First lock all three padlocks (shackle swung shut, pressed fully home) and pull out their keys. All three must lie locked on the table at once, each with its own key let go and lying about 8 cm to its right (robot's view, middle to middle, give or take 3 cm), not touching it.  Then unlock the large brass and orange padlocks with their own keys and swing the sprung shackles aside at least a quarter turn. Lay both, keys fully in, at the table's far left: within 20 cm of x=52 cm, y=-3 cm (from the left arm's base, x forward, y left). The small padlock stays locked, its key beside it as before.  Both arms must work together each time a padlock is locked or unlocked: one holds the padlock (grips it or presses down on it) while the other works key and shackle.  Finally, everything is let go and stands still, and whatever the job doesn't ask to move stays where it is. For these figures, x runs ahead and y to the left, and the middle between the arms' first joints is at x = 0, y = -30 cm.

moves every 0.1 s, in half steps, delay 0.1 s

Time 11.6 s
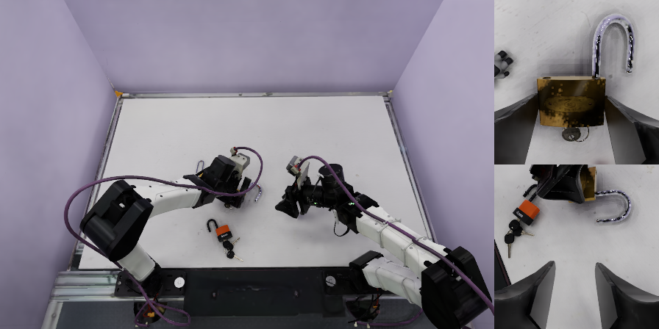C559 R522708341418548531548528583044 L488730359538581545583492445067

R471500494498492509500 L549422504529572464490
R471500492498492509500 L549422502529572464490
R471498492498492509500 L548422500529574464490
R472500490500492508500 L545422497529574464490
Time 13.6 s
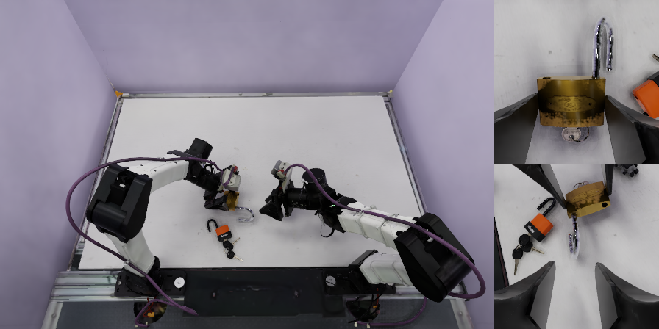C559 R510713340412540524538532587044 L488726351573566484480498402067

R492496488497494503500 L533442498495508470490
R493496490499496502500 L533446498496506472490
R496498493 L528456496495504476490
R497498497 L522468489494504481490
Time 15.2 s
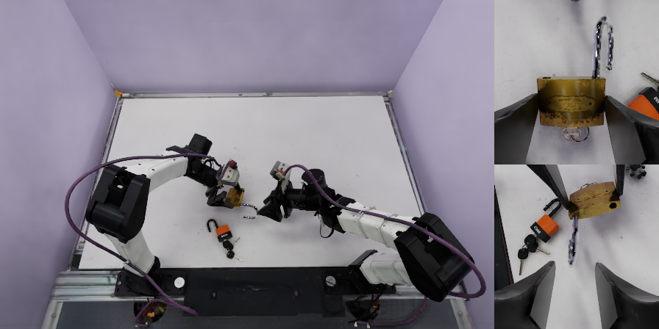C559 R509712339411539522536533587044 L492719351580556480476500403067

hold
R489496505489508505500
R477492513480516510500
R469496516480516510500
R466500519486514508500
R467498522495510506500
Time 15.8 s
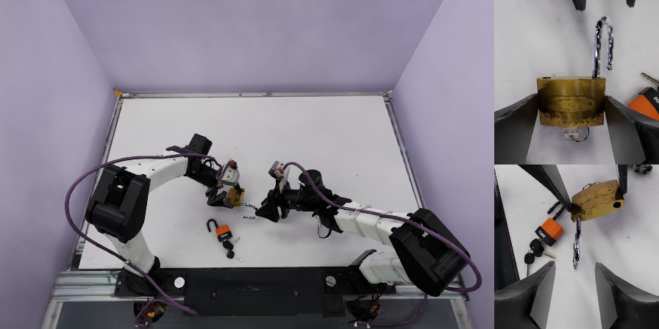C559 R507714338411539522538541583044 L492719351580556480476500403067

R468490526502506506500
R473486527506504505500
R475482526507504504500
R475486522507502504500
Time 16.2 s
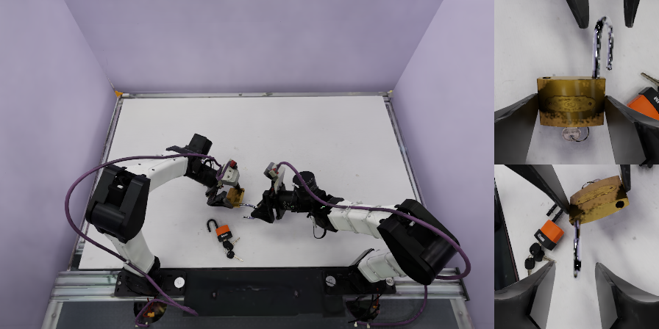C559 R504716338411540521539544581044 L492719351580556480476500403067

R476490518505502503500
R478494517502502501500
R482488518
R485482519505502503500
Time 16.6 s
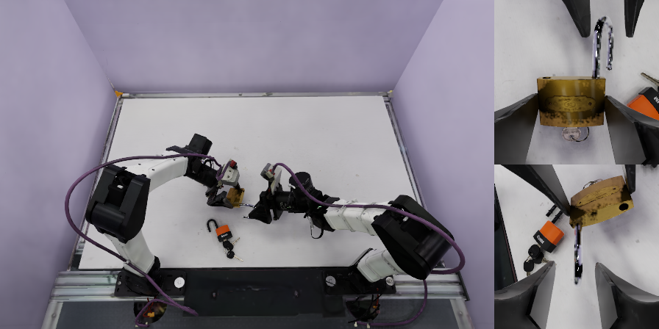C559 R502718338411541520539544581044 L492719351580556480476500403067

R487480520506502505500
R487480520506502505500
R489482520505502503500
R489482518505502503500
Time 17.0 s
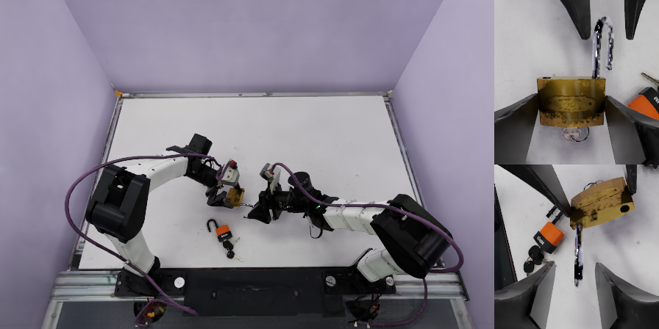C559 R502718338411541520539544581044 L492719351580556480476500403067

R491482517505502503500
R497492509
R501502504
R502504501
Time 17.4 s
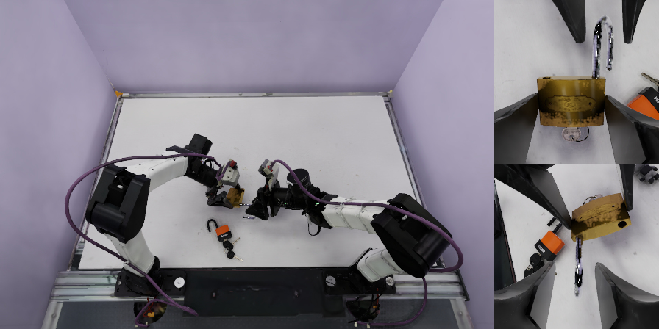C559 R500715340410539521538543582044 L492719351580556480476500403067

R502504501
hold
hold
R502502499500500500460
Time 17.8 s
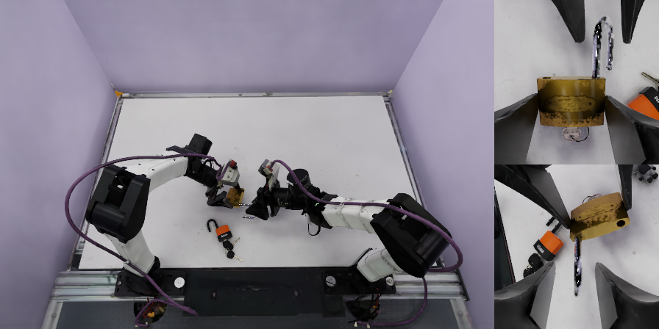C559 R500715340411539522539543582044 L492719351580556480476500403067

R502502499500500500460
R502502499500500500468
R499500496498498501493
R499500496498498501493
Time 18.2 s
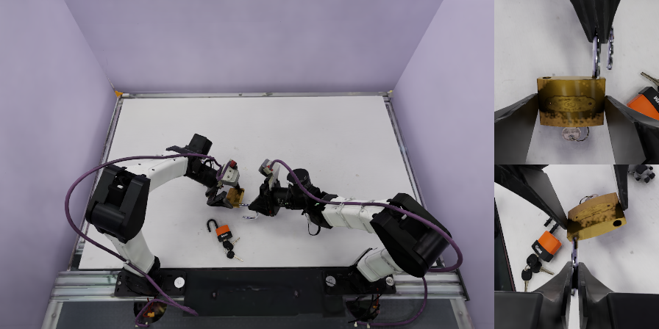C559 R500716341411540523540542581008 L492719351580556480476499403067

R499500496498498501493
R499500496531484493493
R499500496566470484493
R499500496595458476493
R501498496612452471493
R503498495622450470493 L503498497
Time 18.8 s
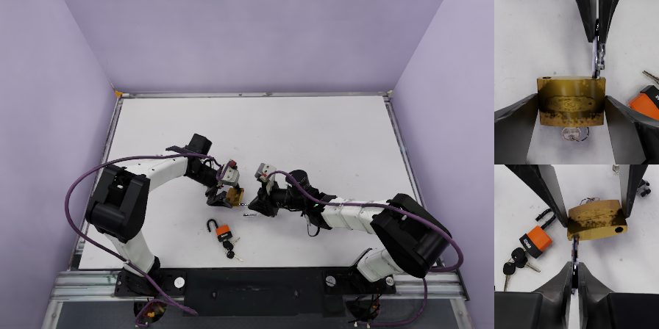C559 R500716341411540522531518593008 L492719351580557480476500403067

R505498494626448468493 L503498497
R505498496628446468493
R505498496628446468493
R506496498628446466493
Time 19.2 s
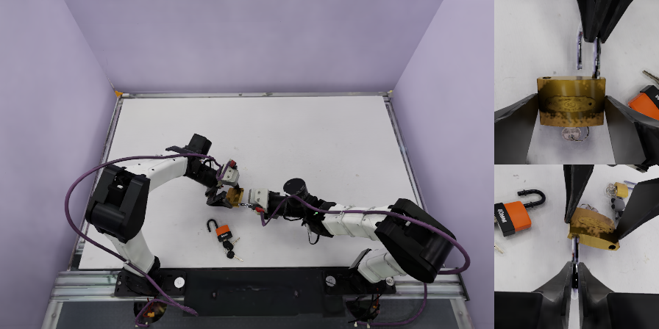C559 R500716341411540523507462592008 L492719351580557480477500403067

R504496499630448467493
R504496499630448467493
R504496499630448467493
R504496499597462475493
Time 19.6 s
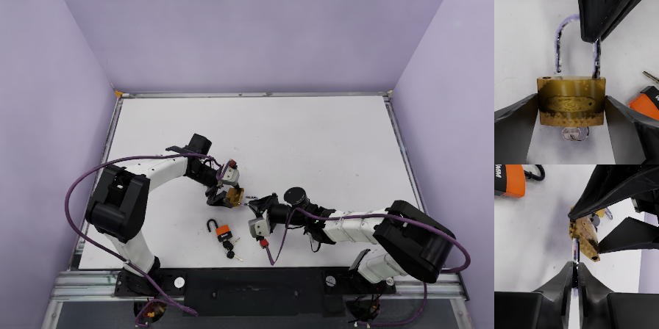C559 R500716341411540523478420555008 L492719351580557481477499403067

R502496499564476485493
R502496499535488492493
R502496499522494496493
R502496499514496498493
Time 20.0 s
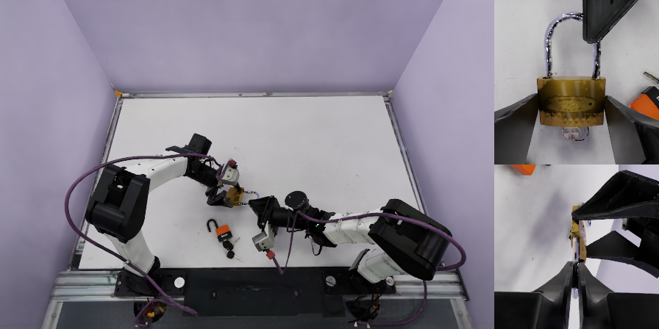C559 R500716341411540523466410526008 L492719352580556481477500403067

R502496499510498499493
R502496499506500500493
hold
hold
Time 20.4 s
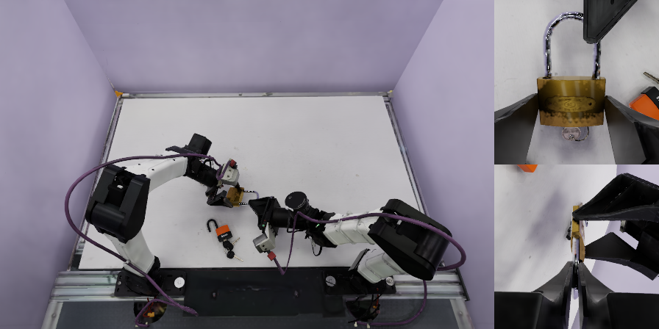C559 R500715341412540523464409521008 L492719351580556481477500403067

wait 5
R496500501 L503498497
R490504503 L510496497
R485506505 L513494496
R481508506 L518492497
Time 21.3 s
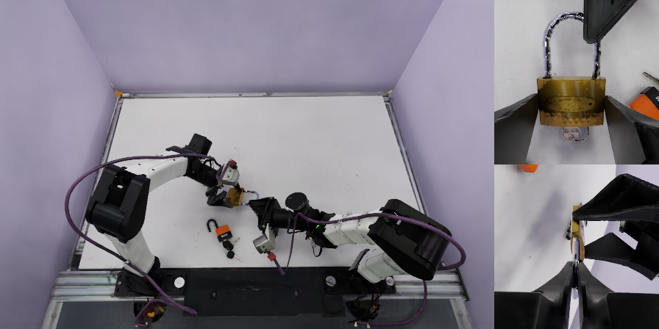C559 R500716341411540524464409521008 L492719351580556481476500403067

R478508504 L522490496
R476506505 L527486494
R478504502500498500493 L529482493
R478502504504496499493 L533480490498502492490
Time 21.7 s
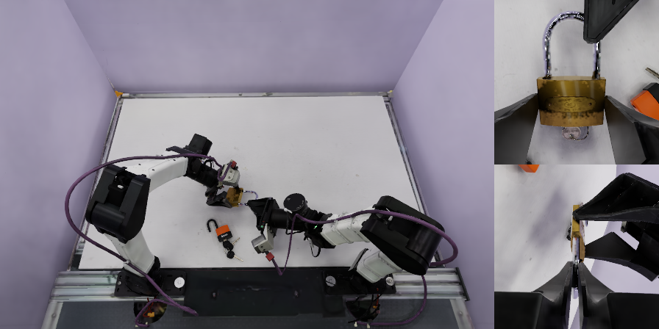C559 R499717342412540525465409520008 L491720352578559482477500403067

R478498504508494498493 L534476490497502490490
R478498504511492497493 L537474491499502490490
R478496504515492495493 L537472491498502488490
R476496503517490495493 L539470490498502488490
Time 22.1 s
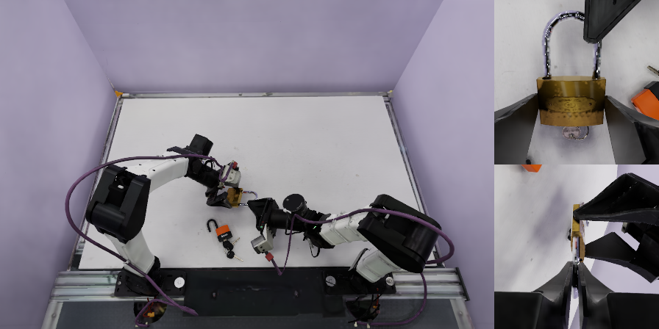C559 R499718342412540525464409519008 L491721352577561483478500402067

R476496503517490495493 L538470489496504487490
R476496503520488496493 L540468488496504487490
R476496503520488496493 L542468487495504485490
R476494505518488497493 L541466492497504484490
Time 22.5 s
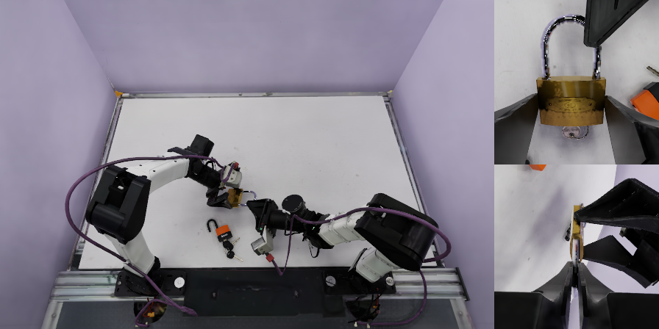C559 R498718342412541525461409512008 L491721351576562483478500402067

R476494505518490497493 L539466492499504484490
R476492505518490497493 L537466491497504484490
R475494506510492499493 L539466490498504486490
R472496504502494501493 L540466488496504487490
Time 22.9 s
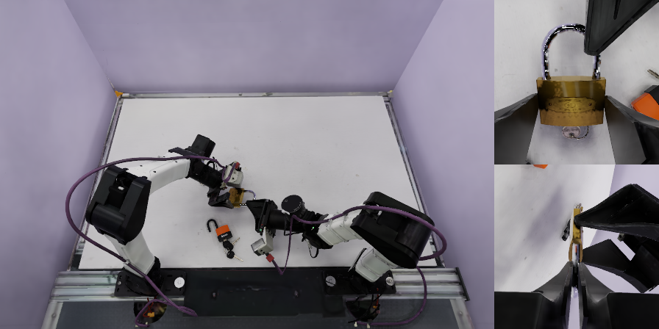C559 R498718342412540526460409507008 L492721352577562483478500402067

R470496505494498502493 L542466487495504485490
R468496503489500503493 L544464487495504485490
R470494503485502505493 L546464486495504485490
R470494503481504506493 L546464486495504485490
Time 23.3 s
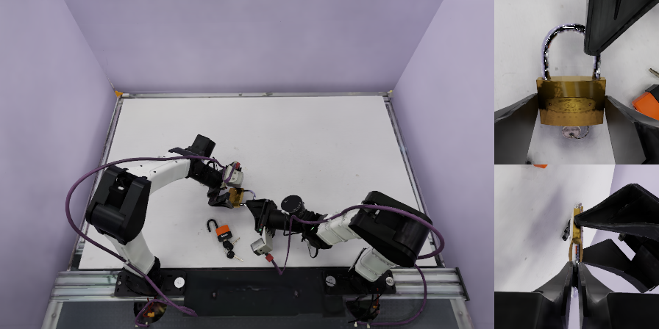C559 R498719342412540526461408508008 L492721352576563484479500402067

R470494503485500505493 L546462486497506482490
R470494503490498503493 L546460486497506482490
R479488500494496502493 L536464489498508480490
R487484498496494501493 L529468491498508480490
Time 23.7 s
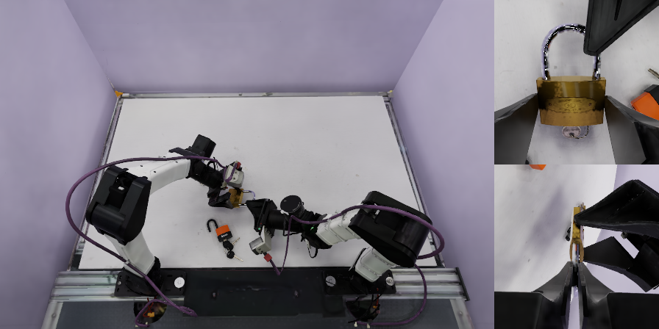C559 R498719343412540527462408512008 L492721352576564484480499402067

R489484497496494501493 L529468491498508480490
R494482495496494501493 L523470493498508480490
R499482496497494503493 L517474495499508482490
R503482495497494503493 L511478497499506482490
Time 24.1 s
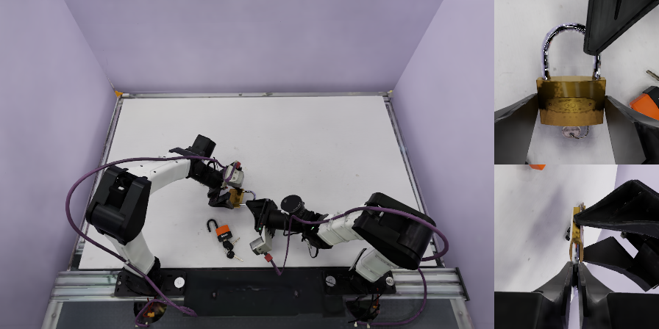C559 R498718342413541526461409513008 L492721351576562483479498402067

R503484495497496503493 L508480500501506483490
R505484494499496502493 L504484501502506485490
R509484495 L499488502502506487490
R510486497 L497490505503506489490
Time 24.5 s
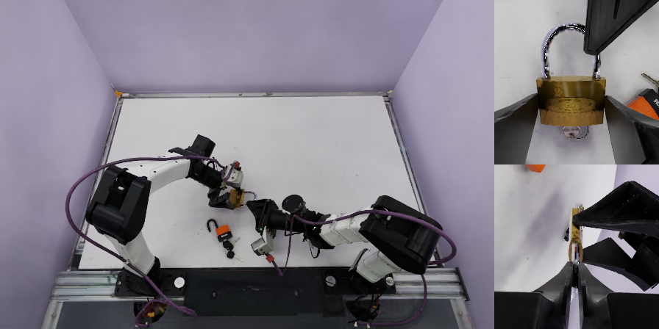C559 R499717341412541525461409513008 L493720350578559481478498402067

R508490500 L495494506504504493490
R507494502 L495498510505502494490
R507498504 L493500512506502498490
R508498506 L493500512506500498490
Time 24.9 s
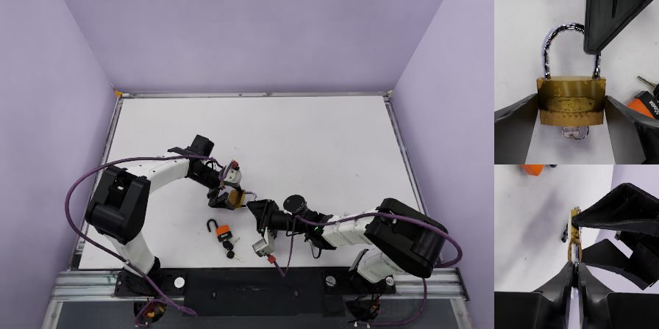C559 R499716340411540523462408512008 L493719349580556479476497403067

R508498506 L493502512506500498490
R506500507 L494502514506500500490
R506502507 L493504512507500502490
R506504505 L493508512507500504490
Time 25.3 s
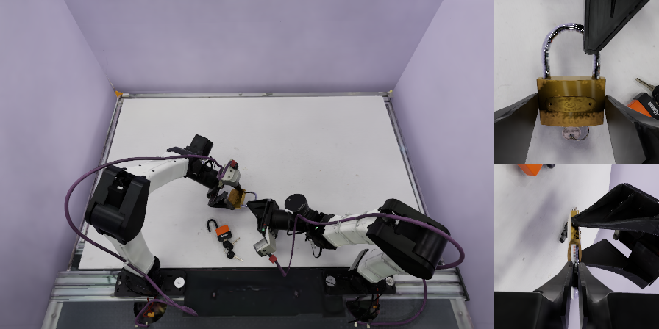C559 R499715340411539522462408511008 L493718349581554478476497403067

R506504505 L493508512507500504490
R506512500494502495522 L493508512506500505490
R509522495491500492522 L493508512506500505490
R528524483488498489520 L493508512506498505490
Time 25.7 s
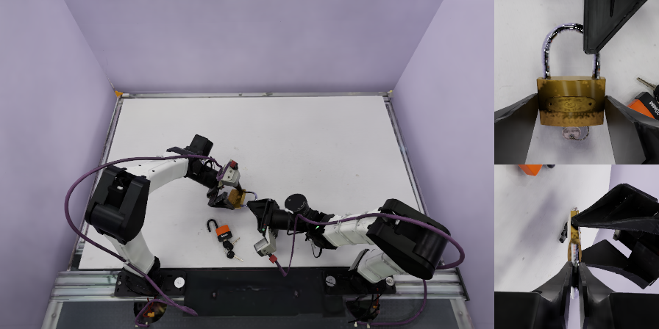C559 R499714340411539523463408511018 L493718350581554479475499403067

R546534465485494484500 L498504509
R553510469491496490500 L506502505
R552486478498498499500 L507500502
R530492483 L507498502
